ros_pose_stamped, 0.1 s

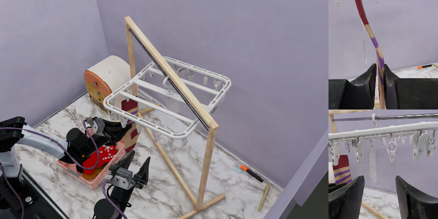R 285 -200 471, 86 29 42, 32 -95 0, 49. L 420 12 323, 89 -26 37, -29 -96 1, 12. Camera -86 -638 1371, 48 43 -76, 67 -74 0
right_pose: {position: {x: 0.2855, y: -0.2003, z: 0.4707}, orientation: {x: -0.530, y: -0.087, z: -0.832, w: 0.139}}
right_gripper: {position: 0.0494}
left_pose: {position: {x: 0.4201, y: 0.0119, z: 0.3232}, orientation: {x: 0.554, y: -0.076, z: 0.819, w: 0.125}}
left_gripper: {position: 0.0118}

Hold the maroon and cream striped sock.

right_pose: {position: {x: 0.2855, y: -0.2003, z: 0.4706}, orientation: {x: -0.530, y: -0.087, z: -0.832, w: 0.139}}
right_gripper: {position: 0.0496}
left_pose: {position: {x: 0.4016, y: -0.0095, z: 0.3267}, orientation: {x: 0.555, y: -0.068, z: 0.819, w: 0.125}}
left_gripper: {position: 0.0000}
